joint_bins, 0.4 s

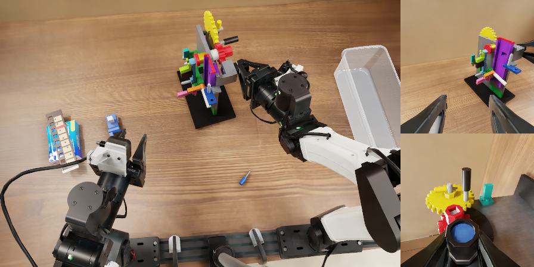R joints 18 85 34 39 -8 90, 402 -87 194, 87 44 -22, -22 -6 -97, 28. L joints -19 9 18 -18 0 0, 217 172 246, 93 -33 -14, -33 -94 0, 44. Camera -41 47 891, 37 -2 -93, -8 -100 -1

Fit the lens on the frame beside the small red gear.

127 122 161 51 126 130 0 128 128 128 128 128 128 119
